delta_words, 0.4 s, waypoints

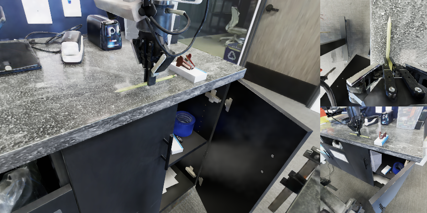R -8 198 407, -1 100 -1, -65 0 76, 6. Camera 612, 5 56 83, 100 -9 0

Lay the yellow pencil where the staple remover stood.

R left 6 down 18 away 6 tipaway 1 cw 1 tipright 1 close 6
